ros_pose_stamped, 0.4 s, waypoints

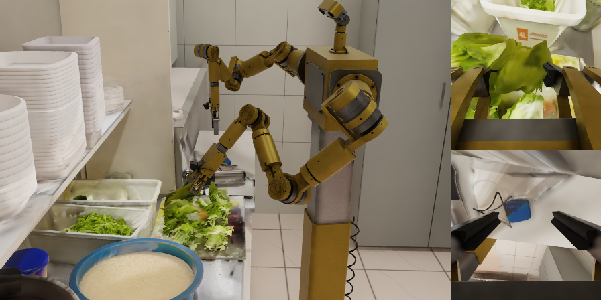R 364 -462 89, -1 1 -100, 0 -100 -1, 91. L 542 238 78, 61 3 -79, 5 -100 0, 50. Camera 556 1836 842, -10 -93 -34, -99 10 0
right_pose: {position: {x: 0.3643, y: -0.4622, z: 0.0888}, orientation: {x: -1.000, y: 0.002, z: 0.007, w: 0.005}}
right_gripper: {position: 0.0910}
left_pose: {position: {x: 0.5421, y: 0.2376, z: 0.0784}, orientation: {x: -0.945, y: -0.023, z: -0.325, w: 0.007}}
left_gripper: {position: 0.0497}

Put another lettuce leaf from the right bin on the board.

right_pose: {position: {x: 0.3645, y: -0.4623, z: 0.0889}, orientation: {x: -1.000, y: 0.002, z: 0.007, w: 0.005}}
left_pose: {position: {x: 0.5423, y: 0.2384, z: 0.0643}, orientation: {x: -0.945, y: -0.023, z: -0.325, w: 0.007}}
left_gripper: {position: 0.0488}
